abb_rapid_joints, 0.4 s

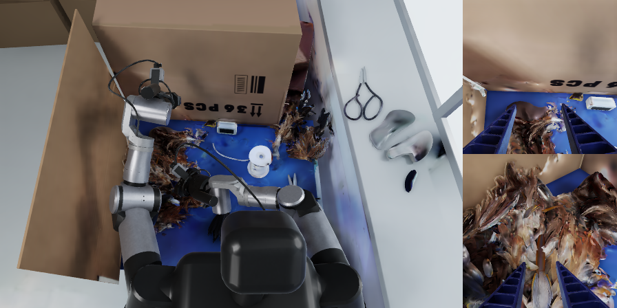R joints -78 -7 86 -62 -25 23 -33, 450 250 76, 47 70 -54, 83 -56 0, 39. L joints -71 34 -5 -64 28 81 79, 669 256 309, 71 -2 -70, -3 -100 0, 59. Camera -19 34 1275, 43 -1 -90, -2 -100 0
T_ROB_R: MoveAbsJ [-77.7,-7.2,85.9,-62.4,-24.6,23.4,-33.4], vmax, fine, tool0;
T_ROB_R: g_MoveTo 39.0;
T_ROB_L: MoveAbsJ [-70.9,34.2,-5.1,-64.0,27.7,80.6,78.8], vmax, fine, tool0;
T_ROB_L: g_MoveTo 58.5;

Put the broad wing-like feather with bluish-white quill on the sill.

T_ROB_R: MoveAbsJ [-78.4,-8.3,85.5,-65.0,-24.9,25.1,-33.3], vmax, fine, tool0;
T_ROB_R: g_MoveTo 40.2;
T_ROB_L: g_MoveTo 59.0;
